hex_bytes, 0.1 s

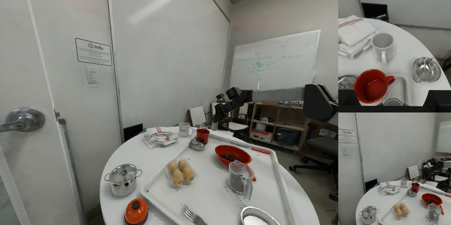R 324 242 736, -64 60 47, 59 -1 81, 33. Camera 400, 1 25 97, 100 -2 0

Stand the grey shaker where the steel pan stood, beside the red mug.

7897EB82C8087D681ABAB
